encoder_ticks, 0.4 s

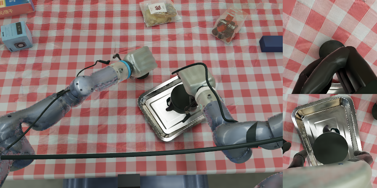R joints 46 -86 14 -114 -26 74 -69, 378 -172 87, -2 7 -100, 97 24 0, 99, tips 1 73 139, -8 161 142, -16 91 88, -32 91 75, -50 89 66. L joints -57 -123 -66 -44 65 -7 102, 491 -31 21, 1 0 -100, 50 -87 1, 18, tips 7 96 109, 28 115 137, 27 87 81, 43 82 71, 59 85 60. Camera 3 -11 862, 44 -2 -90, -3 -100 1
2572,1069,2209,746,1752,2887,1258,99,1,73,139,-8,161,142,-16,91,88,-32,91,75,-50,89,66,1394,648,1294,1546,2790,1965,3214,18,7,96,109,28,115,137,27,87,81,43,82,71,59,85,60

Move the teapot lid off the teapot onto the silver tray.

2572,1069,2209,746,1752,2887,1258,99,1,73,139,-8,161,142,-16,91,88,-32,91,75,-50,89,66,1398,641,1287,1550,2791,1960,3216,0,7,96,109,28,115,137,27,87,81,43,82,71,59,85,60
